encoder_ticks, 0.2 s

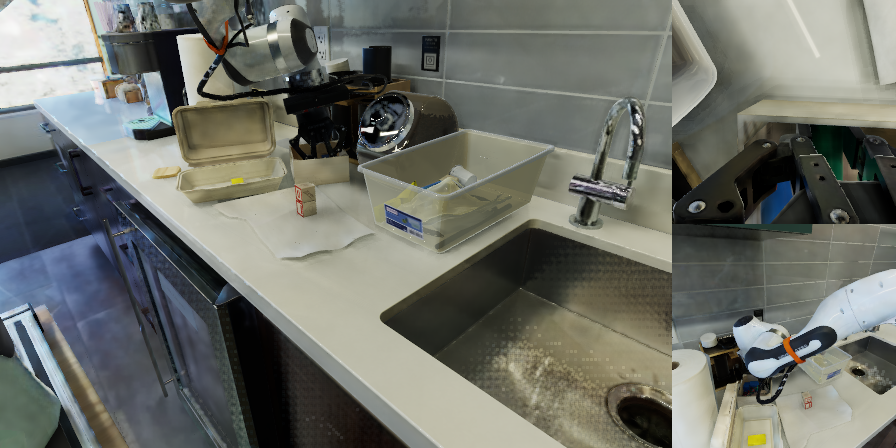R joints 16 58 12 -66 -27 117 -19, 698 259 31, 3 -24 -97, -82 55 -16, 27. Camera 77 -441 370, 60 65 -46, 72 -70 -5
2232,2711,2189,1298,1737,3378,1833,27

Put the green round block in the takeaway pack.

2234,2718,2185,1306,1734,3391,1844,0
